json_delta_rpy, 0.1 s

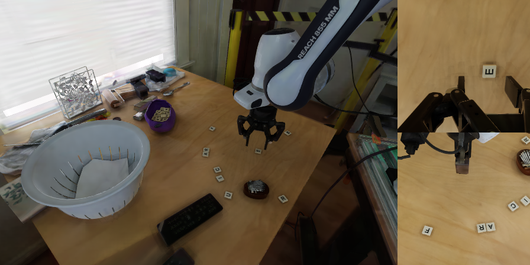R 425 -93 36, -4 1 -100, -100 5 4, 54. Camera 478 464 516, 19 -75 -64, -97 -26 2

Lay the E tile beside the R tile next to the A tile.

{"arm": {"position": {"x": -3.0, "y": -0.9, "z": -3.2}, "grip": 0.61}}
